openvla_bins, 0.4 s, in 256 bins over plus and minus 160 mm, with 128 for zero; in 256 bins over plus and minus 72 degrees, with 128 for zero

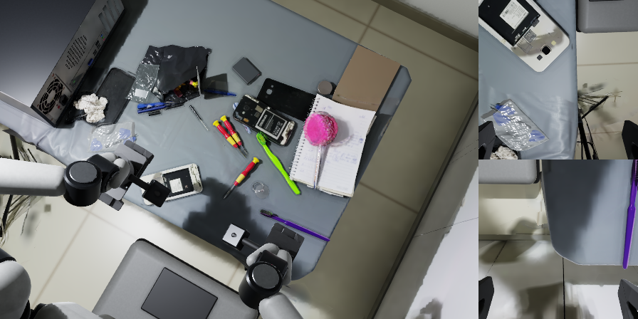R 71 214 1261, 2 22 98, 49 -85 18, 89. L -237 45 1291, 2 23 97, -51 84 -19, 89. Camera 1438, -1 -21 -98

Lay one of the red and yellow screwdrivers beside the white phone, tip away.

115 87 137 129 120 108 198 100 126 123 128 128 128 253
